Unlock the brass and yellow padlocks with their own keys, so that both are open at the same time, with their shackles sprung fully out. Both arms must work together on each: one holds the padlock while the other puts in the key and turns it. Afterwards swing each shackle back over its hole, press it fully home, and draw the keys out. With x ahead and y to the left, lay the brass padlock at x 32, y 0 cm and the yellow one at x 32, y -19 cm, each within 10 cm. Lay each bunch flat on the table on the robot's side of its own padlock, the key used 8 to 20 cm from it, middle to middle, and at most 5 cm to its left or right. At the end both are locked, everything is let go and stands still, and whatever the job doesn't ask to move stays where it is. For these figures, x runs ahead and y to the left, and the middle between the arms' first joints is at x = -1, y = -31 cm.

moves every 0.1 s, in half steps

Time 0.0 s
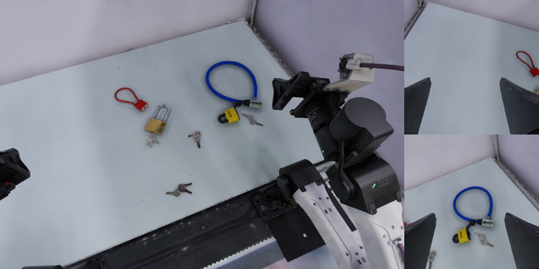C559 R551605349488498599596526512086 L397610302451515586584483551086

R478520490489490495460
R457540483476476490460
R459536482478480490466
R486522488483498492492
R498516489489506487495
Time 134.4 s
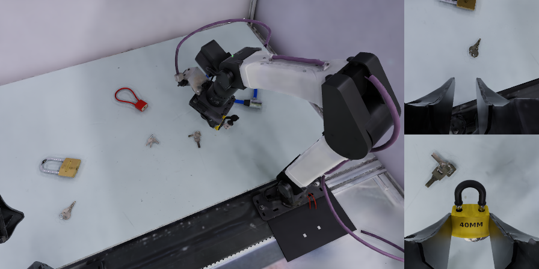C559 R507657358466592520547498588043 L403631282496571570600500506025

R432460517541452535490
R430458518543452535490
R428458518545454534490
R428456518545454534490
R426452517547454534490
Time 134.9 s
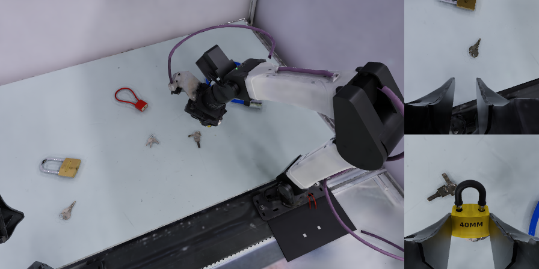C559 R499656359449582525524486596043 L403631282496571570600500506025

R427448520549454536490
R425444519551454537490
R424440517553456537490
R422436516555456538490
R422434516557456538490
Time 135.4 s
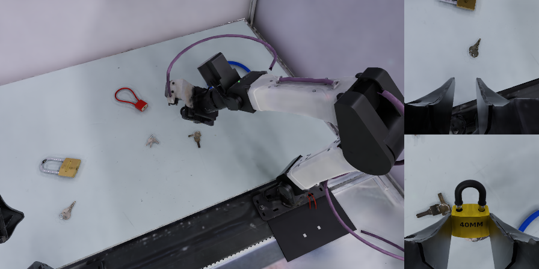C559 R492654361434570527504468595043 L403631282496571570600500506025

R424430517557456538490
R424428519559458539490
R422424516561458537490
R423426514561458537490
R427430511558462534490 L515504524503506505500
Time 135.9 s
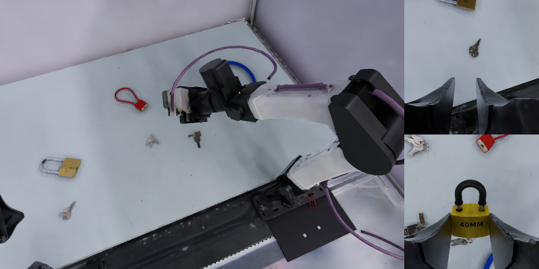C559 R484650363421555527490444583043 L403631283496571570600500505025

R434436509554466534490 L531508551503512511500
R441438506550470531490 L537510567504512515500
R443438505548472530490 L530510571509498514500
R446436503546472530490 L515504576517484514500
R448436502544472529490 L511498583521478513500
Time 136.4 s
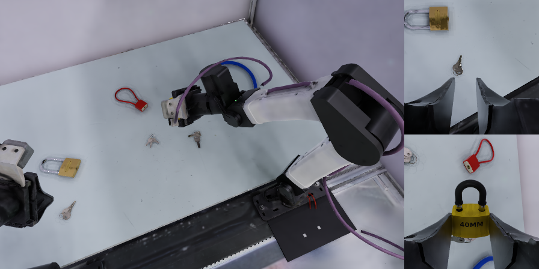C559 R478649365414544526485430569043 L415632292508570571599505484025

R455438499539478528490 L502496570520478511500
R457438500539478528490 L507494574523480508500
R457438500541478528490 L510496579525482506500
R455440497543476527490 L525496584528488505500
R462442497537480525490 L520496571524490504500
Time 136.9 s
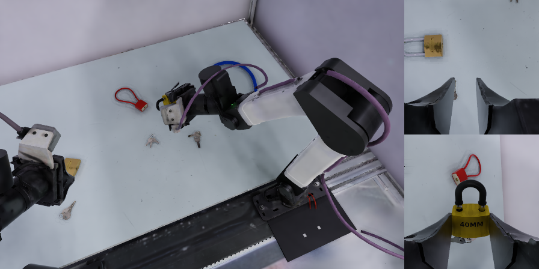C559 R473647366409534522483418555043 L424634305508563577598510482025

R464438495539480526490 L519492575528490503500
R462436495542480529490 L522488577531492499500
R460436496544478529490 L535488587533496498500
R466440494539482526490 L528488571529496499500
R467436492541482526490 L527486574532496495500
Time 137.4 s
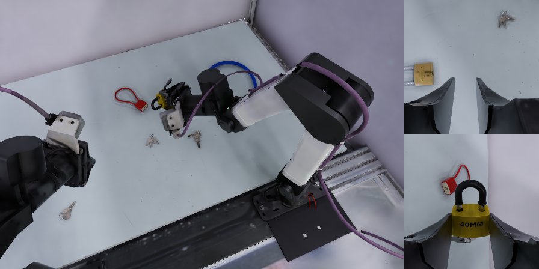C559 R468646367405526518483411542043 L432636317512555583597512478025

R466430494542482529490 L529482577535496492500
R463430493546480530490 L539480586538498489500
R469438491539484526490 L529478569531498489500
R468432488541484526490 L533476570534500486500
R466422488544484529490 L535476570535500484500
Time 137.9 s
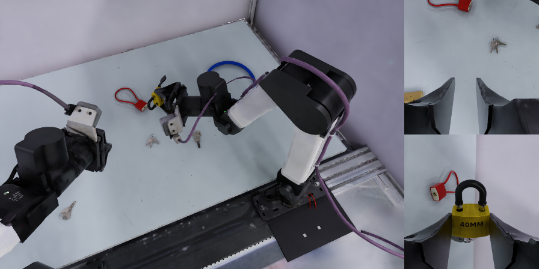C559 R465645368403519515486405527043 L440637329517544588596511476025

R464424485544482529490 L544472574536504480500
R467428484539484526490 L536478562531504483500
R468426478535486527490 L532474553529504482500
R469420474533488526490 L527470543529504482500
R469422474531490526490 L524472539525502483500
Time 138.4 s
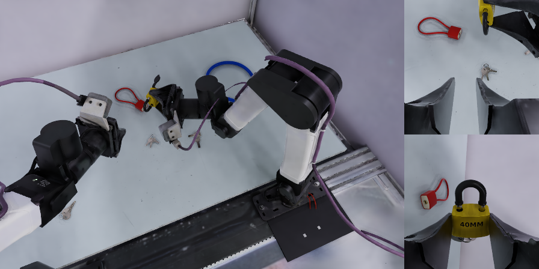C559 R462644366402514511488402516043 L447637339525533591596506472025

R473428475527492523490 L521478532520502484500
R478434480525494523490 L516480527518500486500
R481438483523496522490 L513480524517500488500
R485440486522496522490 L509482521515500487500
R487442487520496519490 L508482518515500489500
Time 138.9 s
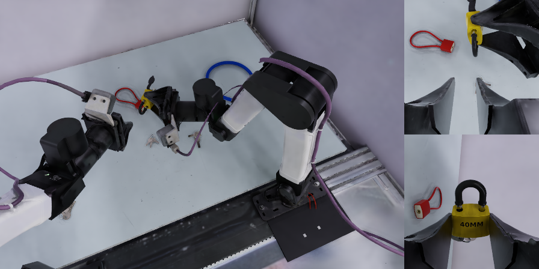C559 R459643363401510508490401510043 L451636343529526592595503469025

R487442487520496519490 L508484516513500489500
R487444487518498519490 L505486514513498491500
R489444487518498519490 L500486510510496492500
R490446489516498518490 L496486507510496494500
R493448494516498518490 L493486504507496496500
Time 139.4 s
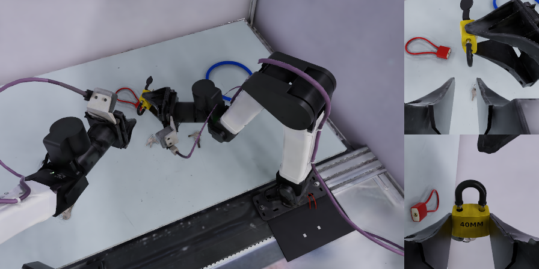C559 R458642362401509507491401507043 L452636345532522592594501467025

R493450494514500518490 L493488502507494496500
R493450494514500518490 L491492502505494495500
R495452495513500515490 L493492502505494497500
R497458497511500513490 L491494502505494497500
R498468500508500510490 L492498500
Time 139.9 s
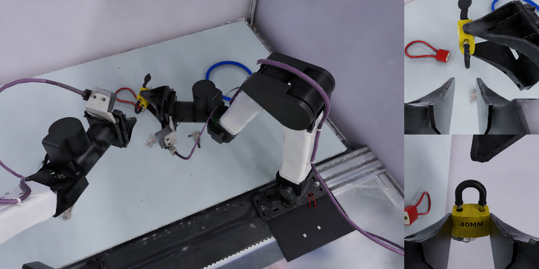C559 R457638361400504507496400503043 L453635345532520593594500467025

R500474500506500508490 L492498500
R500482500503500505490 L494498501
R500490500 L496496501
R500494500 L498496501
R500494500
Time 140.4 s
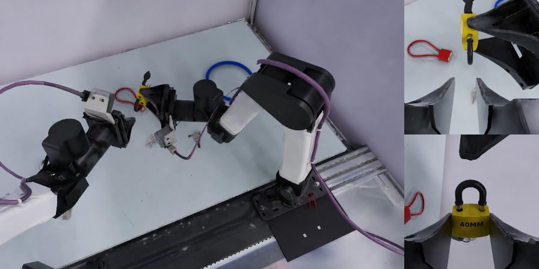C559 R457636361400502507498400501043 L452635346530519593595500469025

R500494500
R500494500
R500496500
hold
hold
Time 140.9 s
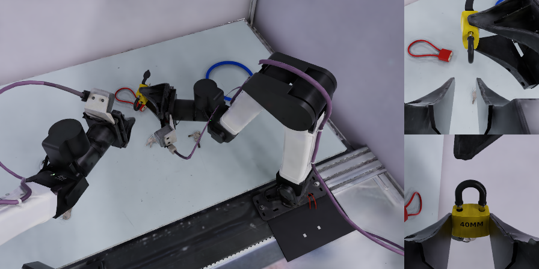C559 R457635361400501507499400501043 L452635346530519593595500469025

R500504500
hold
hold
hold
hold
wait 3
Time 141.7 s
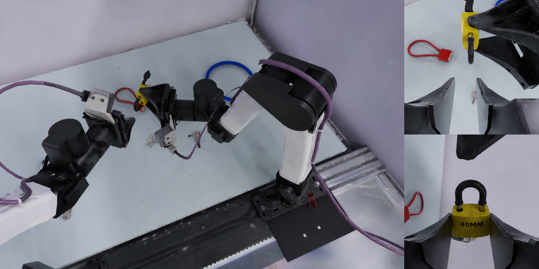C559 R457636361400502507498400501043 L452635346530519593595500469025

hold
L507498512
L511498521
L516498528
L514500526
L513504524500498502500
L511502521
